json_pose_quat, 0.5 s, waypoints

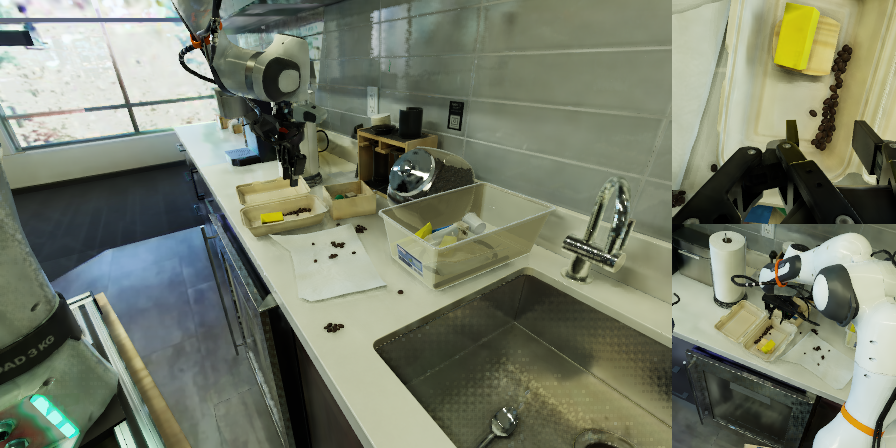R 586 265 296, -4 15 -99, 24 96 14, 45. Camera 82 -448 593, 61 65 -46, 71 -70 -6
{"arm": {"position": [0.586, 0.265, 0.296], "rotation": [0.028, -0.121, -0.989, -0.075], "gripper": 0.045}}

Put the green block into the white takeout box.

{"arm": {"position": [0.743, 0.209, 0.278], "rotation": [0.051, 0.100, -0.982, -0.152]}}
